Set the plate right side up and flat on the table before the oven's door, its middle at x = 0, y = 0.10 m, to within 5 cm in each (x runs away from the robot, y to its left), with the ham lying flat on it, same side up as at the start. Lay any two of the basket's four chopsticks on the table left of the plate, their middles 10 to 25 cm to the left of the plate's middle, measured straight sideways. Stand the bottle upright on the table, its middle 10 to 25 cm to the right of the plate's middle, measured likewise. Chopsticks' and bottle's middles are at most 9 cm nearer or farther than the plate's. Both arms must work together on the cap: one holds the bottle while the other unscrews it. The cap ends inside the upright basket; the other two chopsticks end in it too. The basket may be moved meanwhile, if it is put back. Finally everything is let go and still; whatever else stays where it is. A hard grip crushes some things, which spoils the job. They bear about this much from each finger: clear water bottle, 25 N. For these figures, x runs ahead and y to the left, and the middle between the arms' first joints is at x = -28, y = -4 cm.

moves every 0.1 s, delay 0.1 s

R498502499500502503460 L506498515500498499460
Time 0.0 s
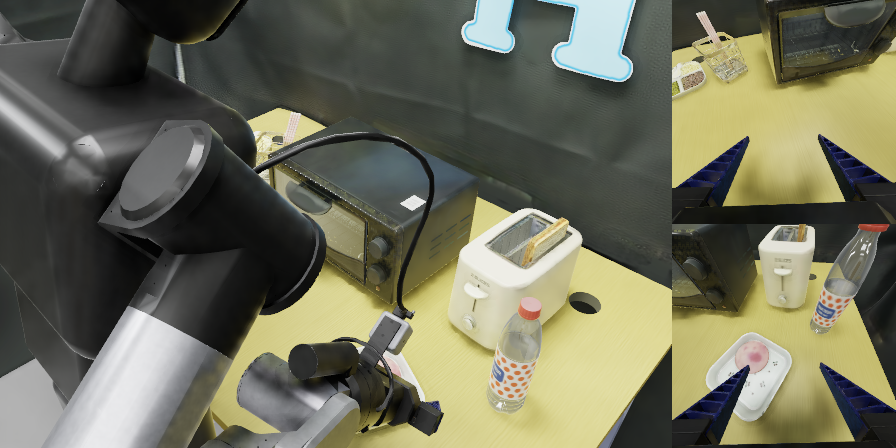C538 R520683389549560564580499440104e448617295 L422683484570559541550502413104e330600426

R496503497500503506460 L512495529500496498460
R495503496500505508460 L518492543502496497460
R495504495500506509460 L520492549502495497460
R493505496500507510466 L521491551501494496462
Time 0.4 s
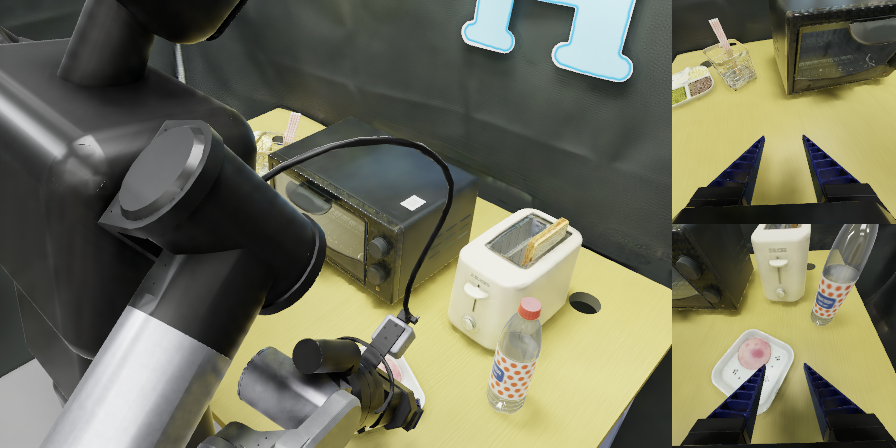C538 R518684387546564561576507436048e447618296 L427681497569557545555500416049e333606432

R493506495500507511483 L521491551501494496478
R493506495500507512500e509502497 L520491551501494497492
R493506494500508512500e512502496 L521491551501494496500
R492505495500507512500 L521491551501494496500
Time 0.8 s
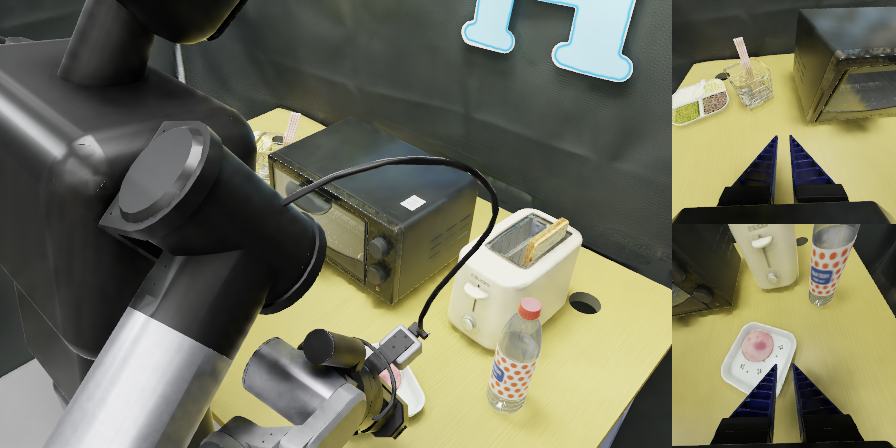C538 R514687385541572556566520427023e448619296 L437678518568552552562497422019e341615443

R492506495500507513500 L520493550501494497500
R493506494500507512500 L521492550501494497500
R493506494500507512500 L521493549501494496500
R493506494499508512500 L521492549501494496500
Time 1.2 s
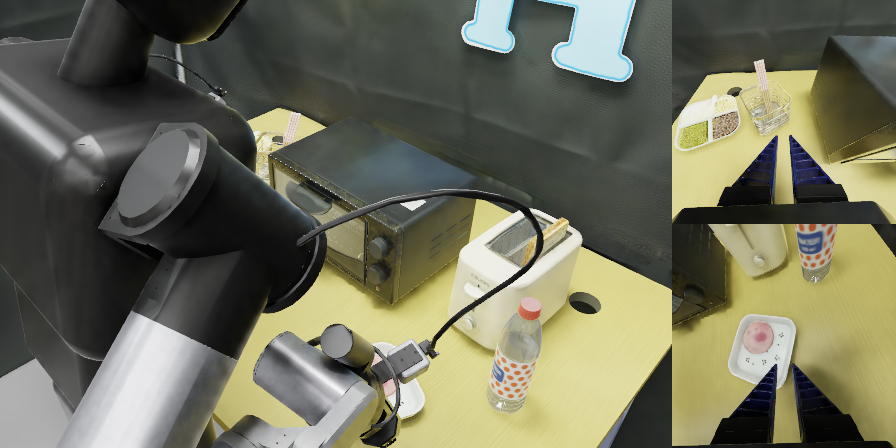C538 R510690383532579553552532421023e451620296 L446674539565548558569495427019e353621455

R494506495499508512500 L520493549500494497500
R494505496500507511500e512501496 L521492550500494497500
R495505495500506509500e513499494 L520493550501494497500
R495505495500504507500 L517494540501496497500
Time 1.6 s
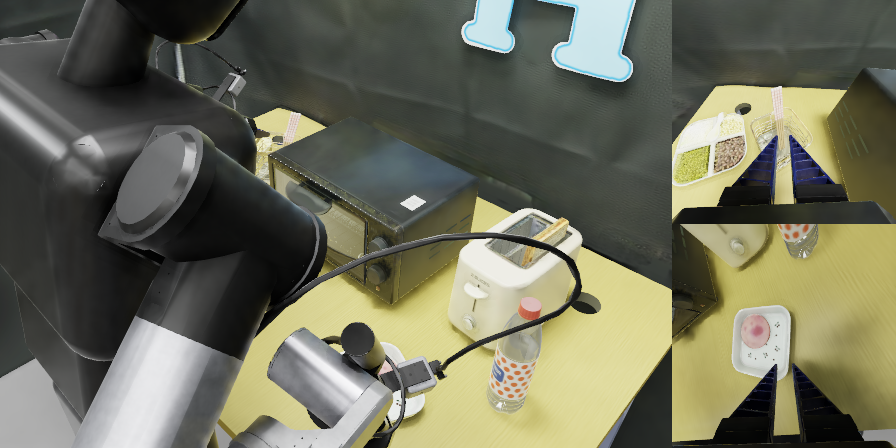C538 R507692381523583550537540416023e453622296 L455671559562545564574492434019e367622467

R497504496500503505500 L513496531500497498500
R498503497499502503500 L507498520
R499502499 L504498511501498499500
L500500505
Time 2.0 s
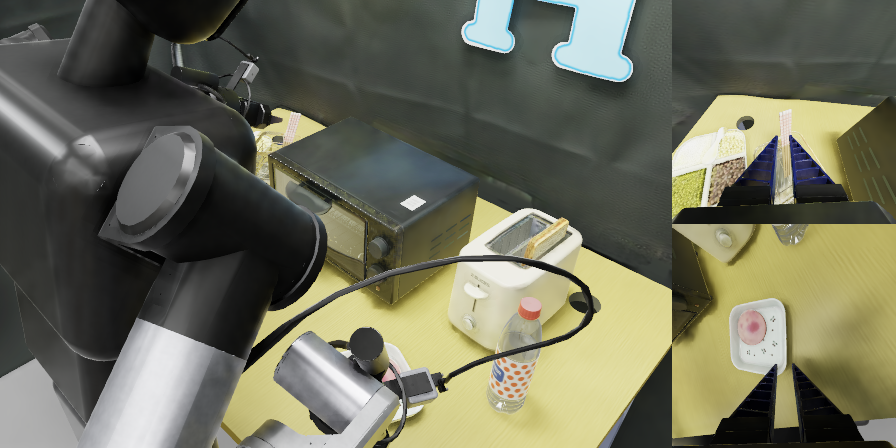C538 R505694380520585549531542415023e455622296 L460669571561542567577490437019e377621474

hold
L500498501
hold
hold
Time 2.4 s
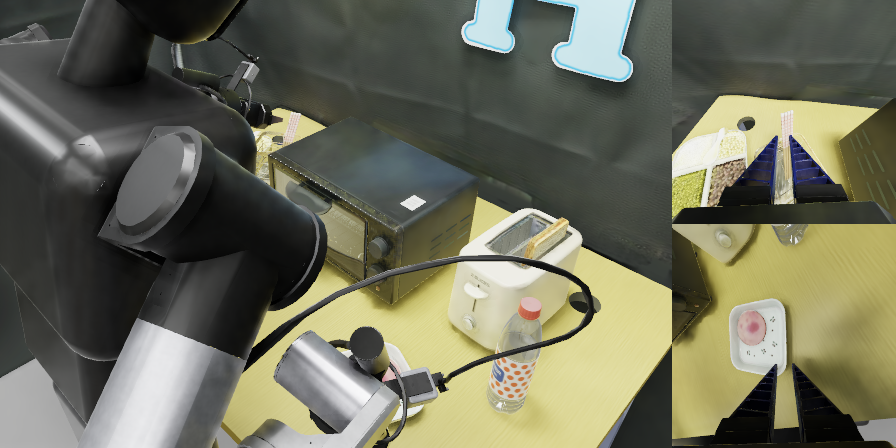C538 R505694380520585549531542415023e455622296 L460670571561542568577490437019e378621474

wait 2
R501509505500500501500 L505505507
R502518511 L509511514
R503518512 L509511515499500500500
R503514511 L507509513
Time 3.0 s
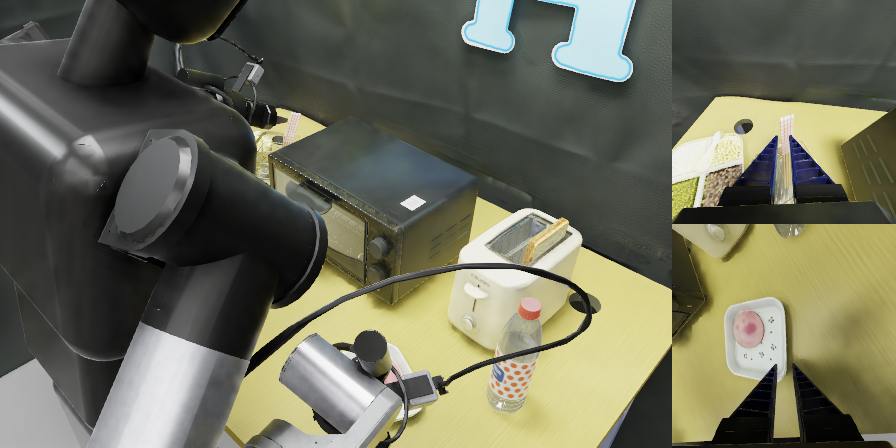C538 R506699382519585548530542414023e456625298 L463672574561542567577488437019e383619477

R503513509 L505506510
R502512508e510505502 L503505508
R502508503501501500477e511500496 L501503506
R502504498500500500477 L500502504
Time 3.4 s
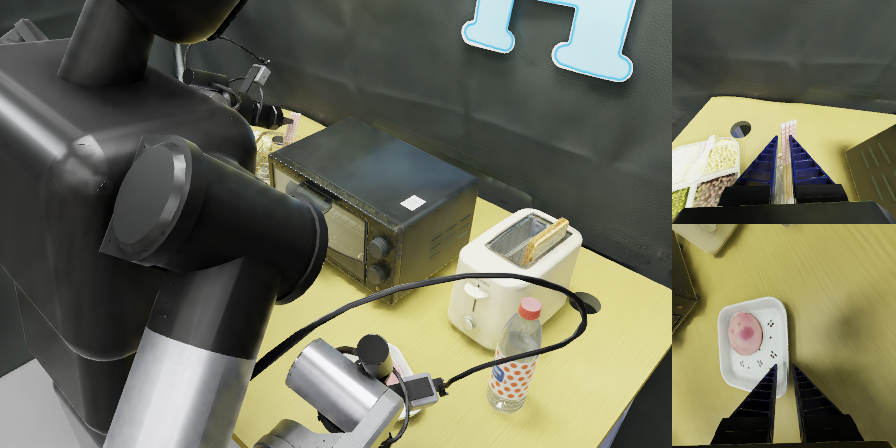C538 R507704386519585549530542414016e459628301 L466674577561542567577488437019e389614481

R501501497500500500491 L499501502
R500501498
R500499498 L498500502
R500498498 L497500503499499499500
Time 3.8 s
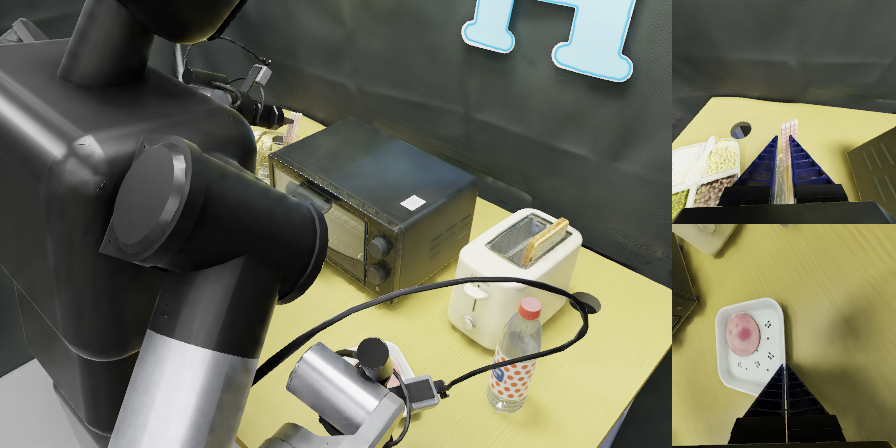C538 R507704385519585549530543415003e460628300 L466674578561542567577488437019e390613482

R500493499 L494500504498498498500
R501487499 L493500504498498497500
R502487500 L491502503497498496500
R501491500 L490503504496498496500
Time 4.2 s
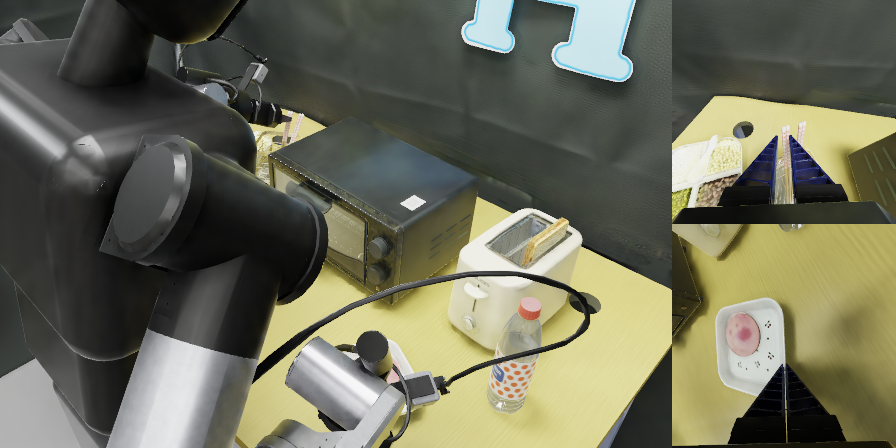C538 R507701385519585549530542414003e460627299 L464674579561542568578485439019e390614481

R501495500 L491501504497498496500
R501497499 L494500503498498497500
L497501501
hold
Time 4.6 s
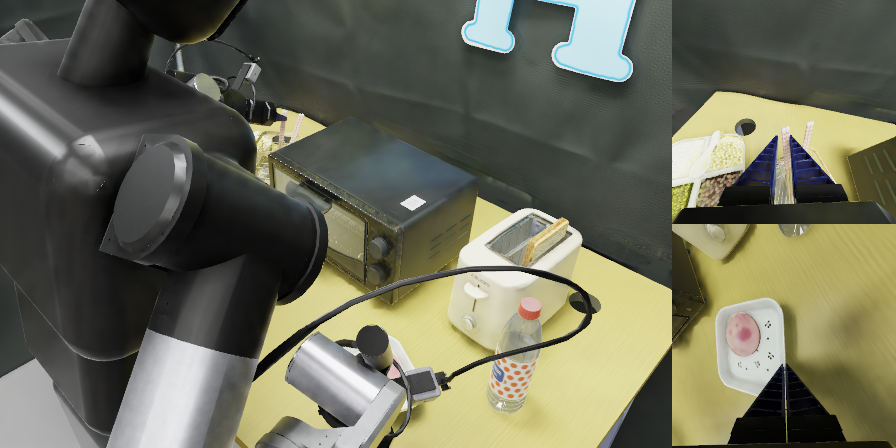C538 R507700385519585549530542414003e460627299 L461674581561542567579480442019e391617480

hold
hold
hold
hold
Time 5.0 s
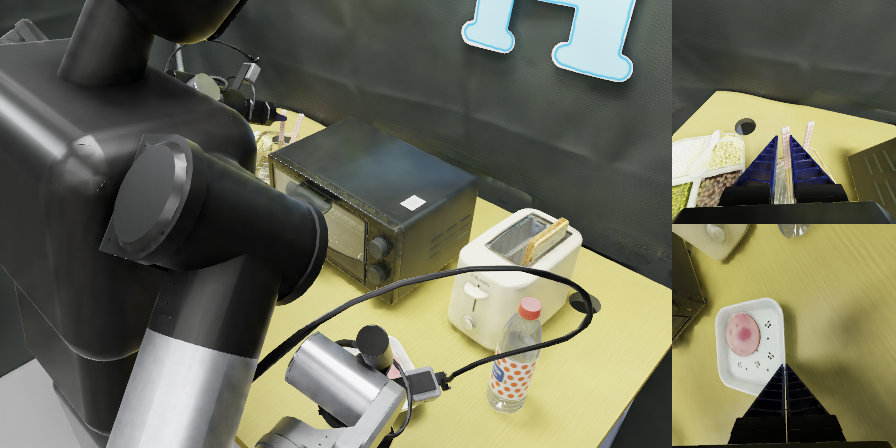C538 R507699385519585549530542414003e460627299 L461674581561542567579479442019e391617480

R493499511500494500497 L500501500499499499481
R485499523500489500497 L500500500498499498481
R478497537501484499497 L500500500499499499490
R473497543500480500497 L500500500500499499490
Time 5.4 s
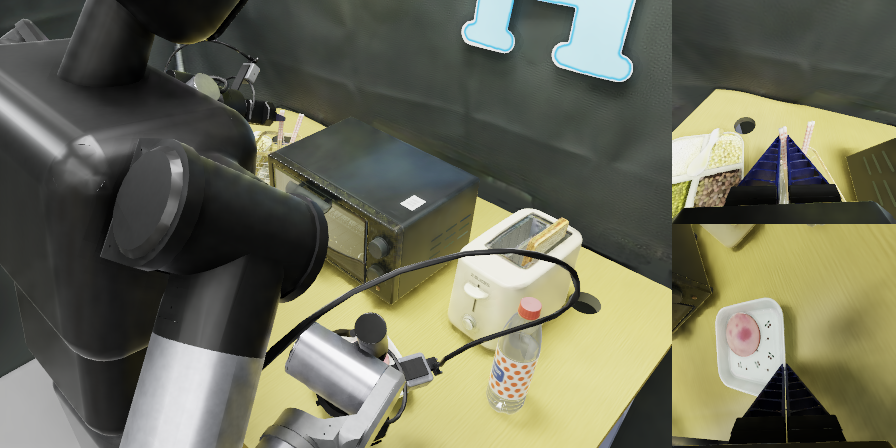C538 R503699391514585550539542418003e464630302 L461675581561542567579477443010e391616480

R470497548501479500497 L501493499500500500490
R471497548501480500497 L501487500
R469499547500481500497 L502478499
R471500548501481499497 L503473497
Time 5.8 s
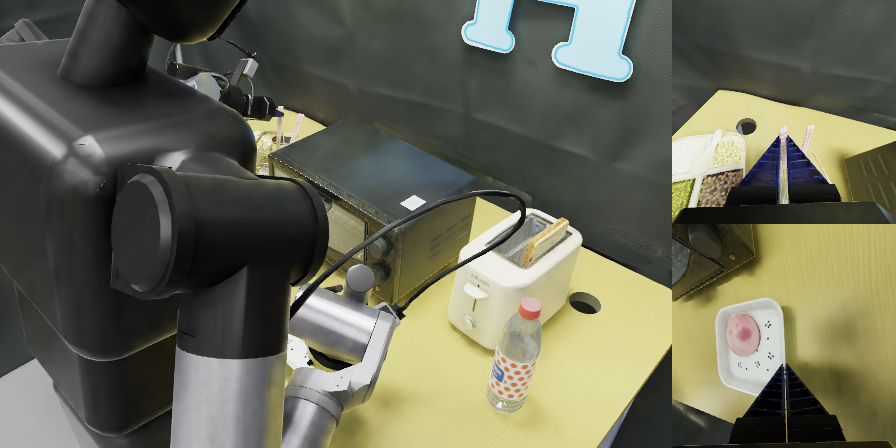C538 R492698410499585552560542432003e474639314 L461671581560543568580476445010e387613481

R470501547501483500497e527514545 L504469494
R482501528500491500497e522506526 L504475495
R482501527500490499497 L500465498
R477504536500487500497 L499460499
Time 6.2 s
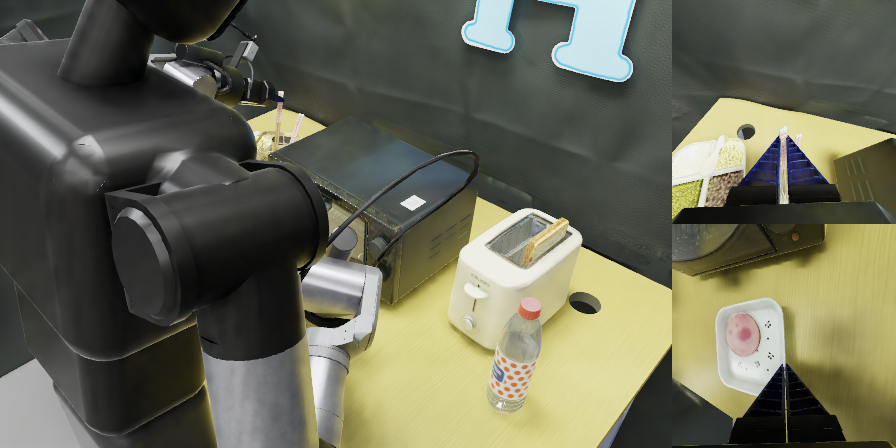C538 R482699425489585551573542446003e483644329 L461660580560543567579477444010e381607483

R472502544501486500497 L502463497
R479505532499490499497e519499537 L501482497
R484506523499492500497e521496527 L501494499
R494511513500495499514
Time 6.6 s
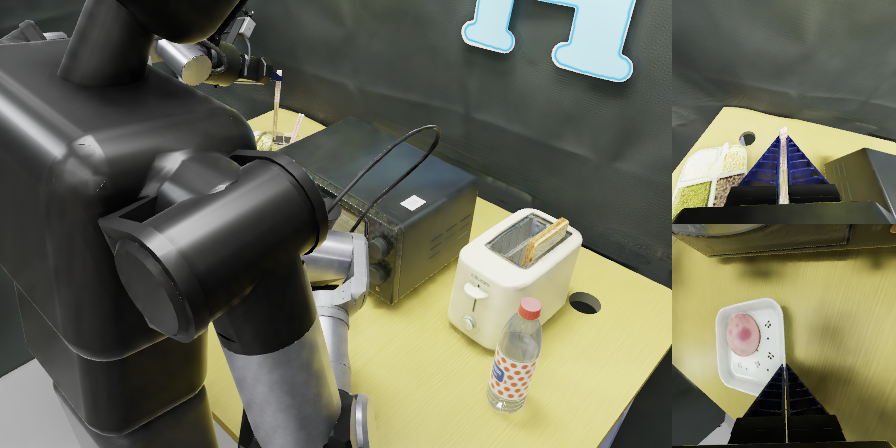C538 R473700440480585549580543458003e489645344 L461648579560542568579477443010e376604483

R498514506501498499514
R499509501500499500510e507498500
R499504499e508498501
hold
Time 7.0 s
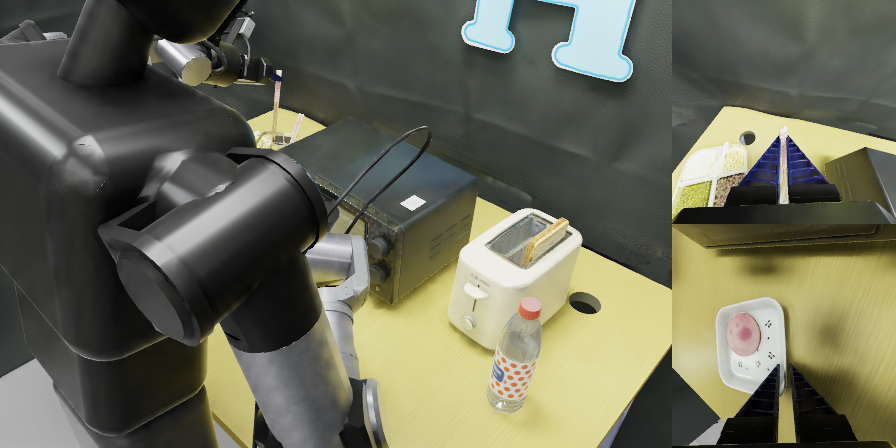C538 R472704442479585548581543460016e492645347 L461649579560542567579477443010e376604483

hold
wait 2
R501490496 L496504487496500504491
R503480493 L491508474491499508491
R509476490501501499540 L489509461487499511491
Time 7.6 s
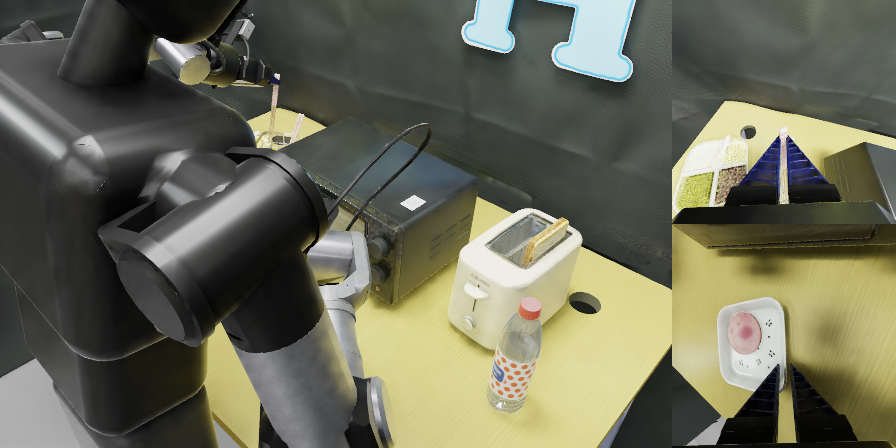C538 R472701441479585548582542461016e494644346 L459650575558548566581478445010e374603483

R514476487502501498540e516495486 L486510452484499513491
R523481481504502495540e517493475 L486513449484499513491
R532485479506502492533 L486516450484499513491
R535489476506503492520 L486521452485499512491
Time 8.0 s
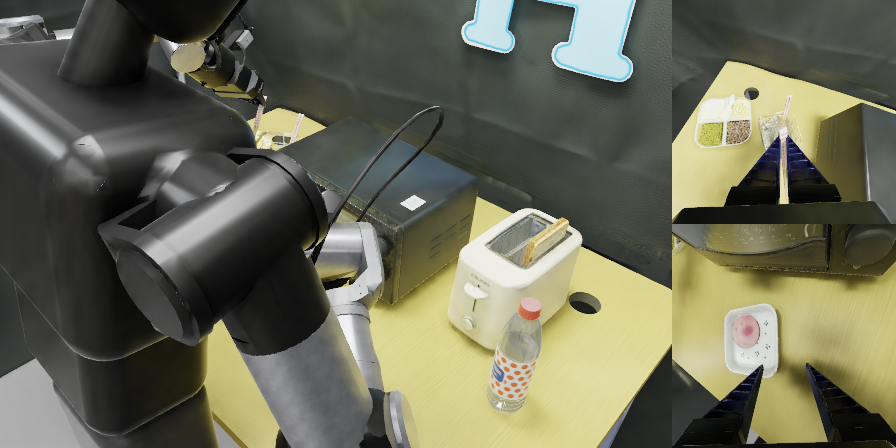C538 R480693435485584552583539461070e499642338 L452656556544573553586482453010e368597483

R538490475506503492507 L487523455487499511491
R539491474507503492500 L488527457488500510491
R540490475507504491500 L488529460489500509491
R539492474506504491500 L489531461490499508491
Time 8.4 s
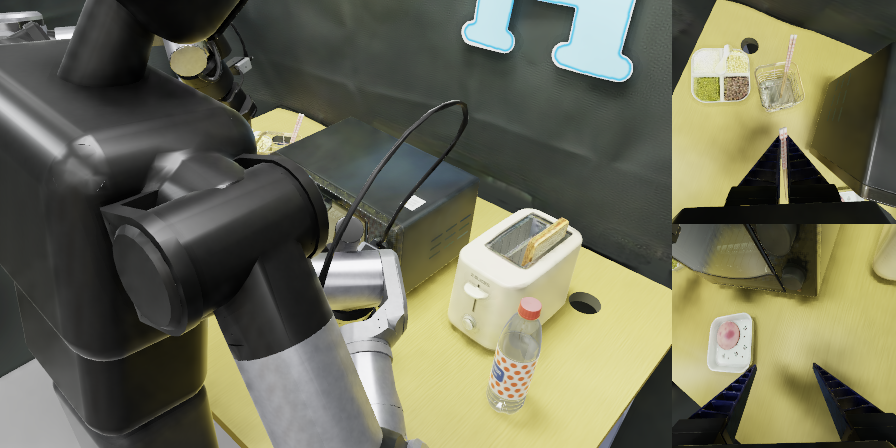C538 R496688424498580560586533460083e502636320 L445667537530588538590488457010e368596483

R539492474507504491500 L489533461491499508491
R540494473508504490500e487477458 L488535463492500508491
R539495473508504490500e484476461 L488536464491500507491
R540497472507505490500 L488536465491499507491
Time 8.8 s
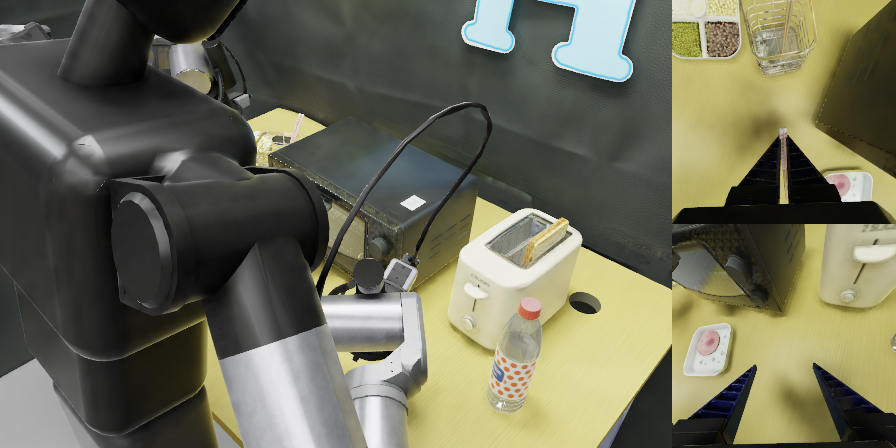C538 R512685414512571569588525459083e499626303 L440681522519595526591493460010e369601482

R541498472507505488500 L488535465492499507491
R541500470508506488500 L488535466492499507491
R540502470508506488500 L488534466492499506491
R541503470508505488500 L491528475494499505491
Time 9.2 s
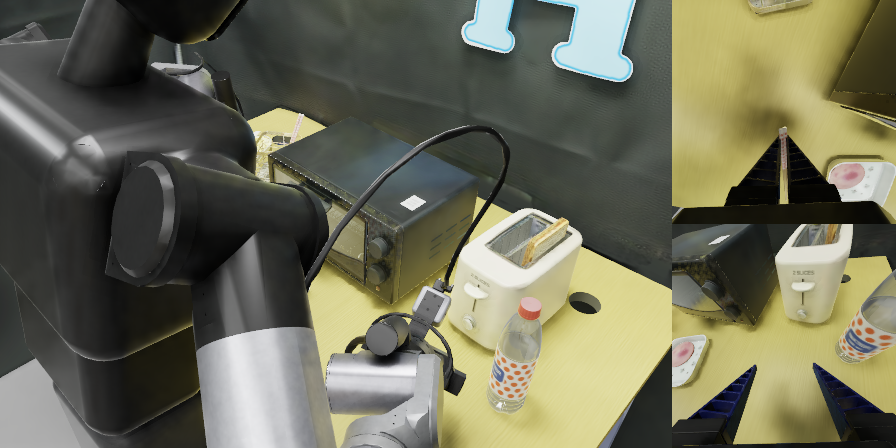C538 R529683403529558576588515456083e491618291 L435695507509599515592497462010e371607480

R541503471509506488500 L493522482496500504491
R540504470508506487500 L497517492498500502514
R538503471508506488500 L498517497499500501509
R531503477506504491500 L499510500500500500505
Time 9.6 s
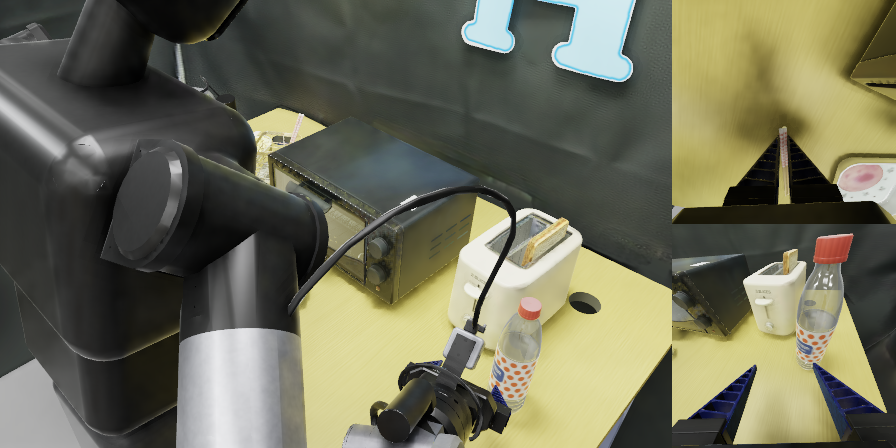C538 R545683392544540581587505450083e484616288 L432704501504599509593500462016e372612478

R523504482504503493500 L499504499
R514501490502502496500 L500493500
R508501495501501498500 L500485500
R504499498 L501477501
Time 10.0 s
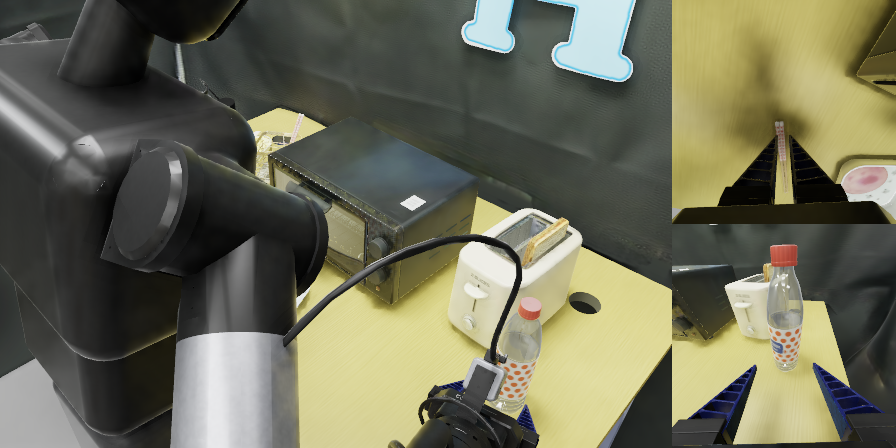C538 R553683386550531581585501447083e483617289 L432704500504600509593500463019e372612478

R502500499 L501473500
L502472501
L502474501
L502485501
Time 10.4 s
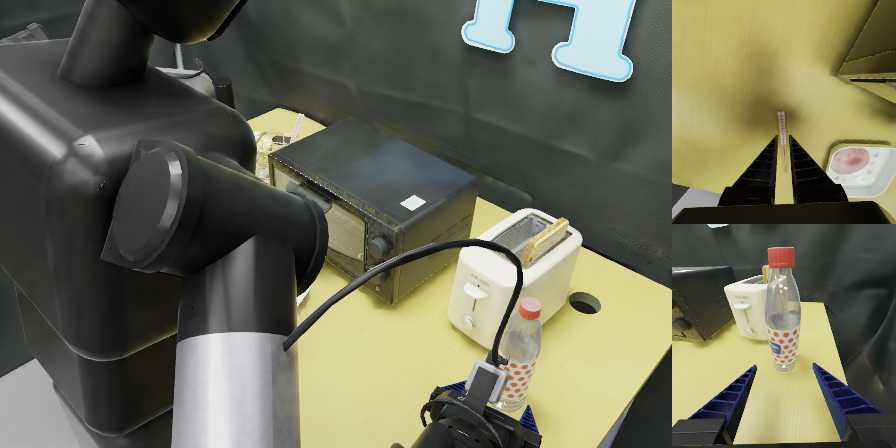C538 R553683386550531581585500447083e483617289 L431693500504600509593500463019e370607479

L502495501
hold
hold
hold
R505503508 L505493496500504500531
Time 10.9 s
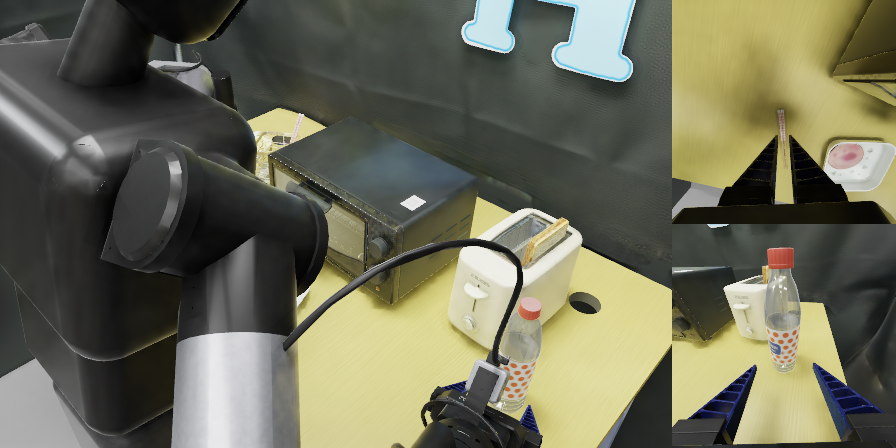C538 R554683386550531581585500447083e483618290 L432691500504599509593500463019e369606480

R510506517 L509488491500509501531
R513509524 L514482486500514501518
R515511527 L516479482500516501500
R514510525 L518476480500518500500
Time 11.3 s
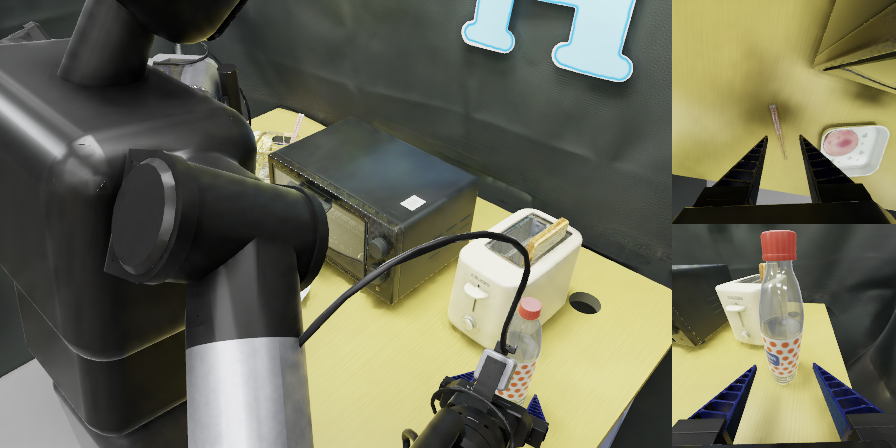C538 R559686393550531581585500447083e487622294 L436685496504600509586501449049e372604481

R511509522 L519475479500519501500
R509509518500500500494 L519475479500520501500
R508507515500500500494 L520475478500520500500
R504505507499500500487 L519475479500520501500
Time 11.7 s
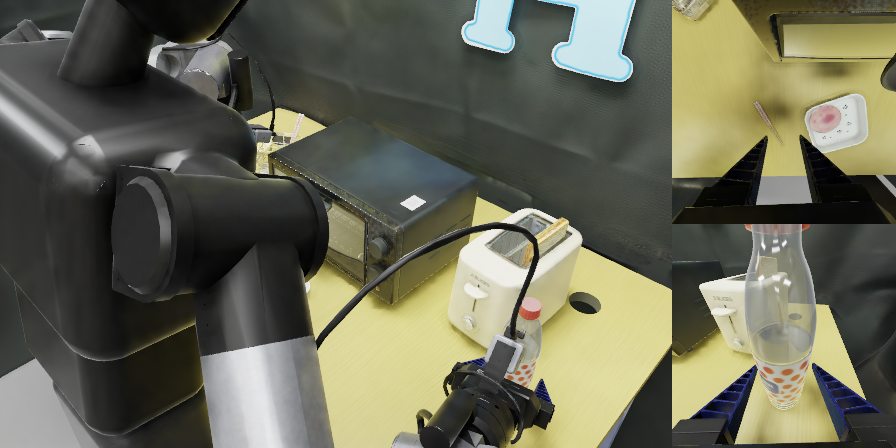C538 R564689401550530581585500447080e492628301 L443674487505600507569502427049e378602484

R500502502499500500487 L519474479500521501500e522482512
R498502500500500501487 L520474479500520501500e523478512
R499501500500500501487 L519474481501520501500
R499501500500500500488 L519476479500521501500
